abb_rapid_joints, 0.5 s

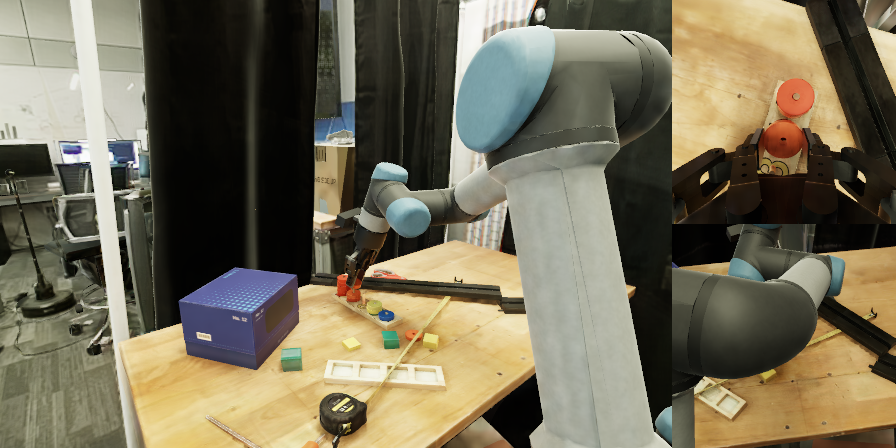R joints -210 -69 99 -136 -77 -38, 661 -160 76, 34 6 -94, 18 -98 1, 33. Camera 52 474 444, 71 -66 -25, -69 -73 -3
MoveAbsJ [-209.7,-69.0,99.1,-135.7,-77.5,-38.5], vmax, fine, tool0;
g_MoveTo 33.4;

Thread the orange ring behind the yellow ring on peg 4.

MoveAbsJ [-209.6,-68.6,99.3,-136.3,-77.5,-38.4], vmax, fine, tool0;
g_MoveTo 16.9;
